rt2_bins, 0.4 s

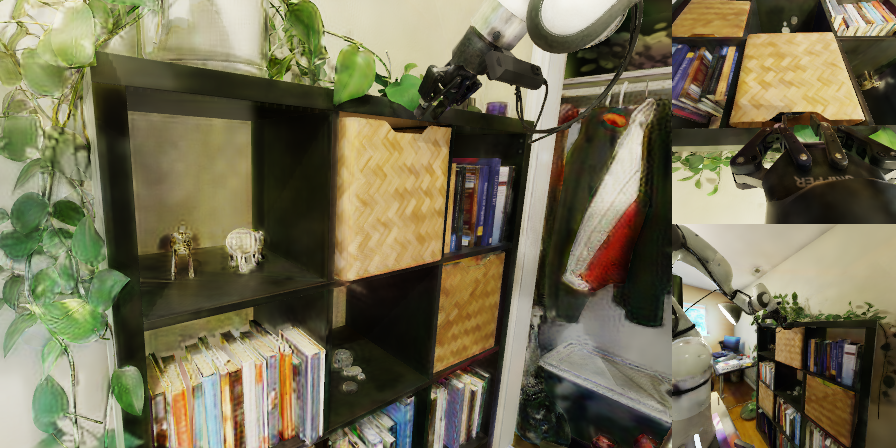R 560 86 343, 72 -3 -70, 4 100 -1, 45. Camera 75 690 257, 77 -60 -19, -61 -79 3

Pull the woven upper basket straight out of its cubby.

0 150 127 116 128 128 128 125
